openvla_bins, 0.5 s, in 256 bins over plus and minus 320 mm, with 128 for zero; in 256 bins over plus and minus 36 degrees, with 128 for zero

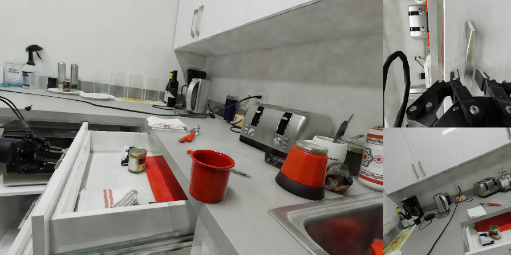R -433 94 616, 88 19 43, -29 94 16, 34. Camera 222, 16 -96 -23

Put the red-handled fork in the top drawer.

115 116 119 120 123 148 99
